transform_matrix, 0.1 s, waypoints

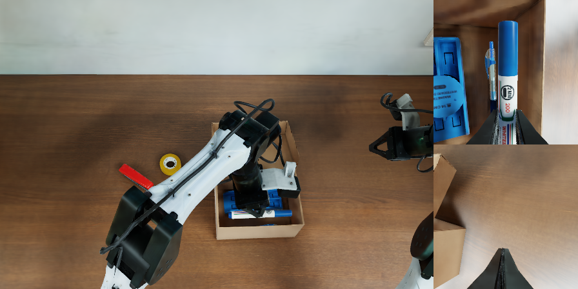R 431 -361 144, 32 48 -82, 20 -88 -43, 1. L 294 -86 107, -33 -28 -90, -94 -2 35, 14. Camera 35 17 868, 49 -2 -87, -1 -100 2
right matrix: 0.926 0.201 0.319 0.431 0.026 -0.879 0.477 -0.361 0.377 -0.433 -0.819 0.144; gripper: 0.001
left matrix: 0.119 -0.935 -0.333 0.294 -0.961 -0.024 -0.276 -0.086 0.250 0.353 -0.902 0.107; gripper: 0.014

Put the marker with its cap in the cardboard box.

right matrix: 0.926 0.205 0.316 0.432 0.032 -0.879 0.476 -0.361 0.376 -0.431 -0.820 0.144
left matrix: 0.132 -0.928 -0.348 0.292 -0.965 -0.040 -0.259 -0.085 0.226 0.370 -0.901 0.046; gripper: 0.000
